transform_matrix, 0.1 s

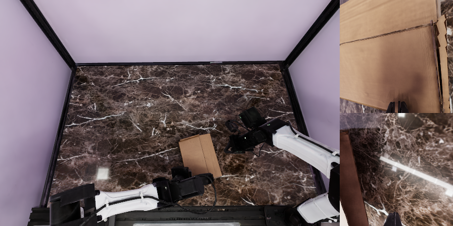R 255 -176 63, -10 49 -86, 10 -86 -50, 2. L 168 -11 62, 50 -36 -79, -86 -14 -48, 3. Camera 40 58 908, 42 0 -91, -1 -100 -1
right matrix: 0.989 0.105 -0.100 0.255 0.141 -0.859 0.492 -0.176 -0.034 -0.501 -0.865 0.063; gripper: 0.002
left matrix: -0.066 -0.864 0.500 0.168 -0.921 -0.140 -0.363 -0.011 0.384 -0.484 -0.786 0.062; gripper: 0.003

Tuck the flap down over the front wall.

right matrix: 0.986 0.133 -0.098 0.253 0.164 -0.843 0.512 -0.173 -0.014 -0.521 -0.853 0.070; gripper: 0.001
left matrix: -0.066 -0.861 0.505 0.170 -0.916 -0.148 -0.372 -0.020 0.395 -0.488 -0.779 0.059
